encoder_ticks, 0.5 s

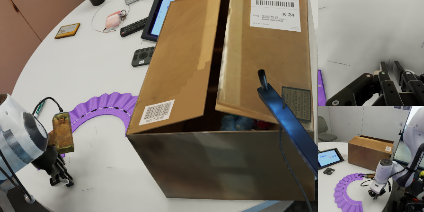R joints 13 36 11 -132 -28 167 -76, 431 241 13, 0 0 -100, -81 -58 0, 17. Camera -4 -561 871, 56 48 -67, 31 -88 -36
2198,2454,2177,544,1731,3944,1179,17

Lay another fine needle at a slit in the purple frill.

2203,2460,2172,547,1727,3949,1180,7
